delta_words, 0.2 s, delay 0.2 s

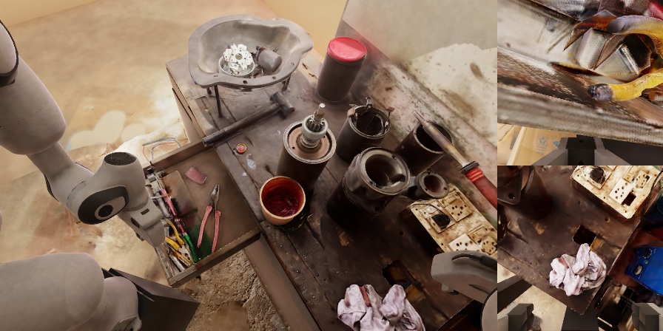R 358 455 13, -1 100 -1, 89 0 -46, 76. L -315 810 202, -6 90 -42, 78 -22 -58, 0. Camera 770, 1 88 48, 100 -1 0

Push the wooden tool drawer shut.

R right 0 tipaway 0 open 2 L right 58 up 1 away 33 tipaway 9 cw 6
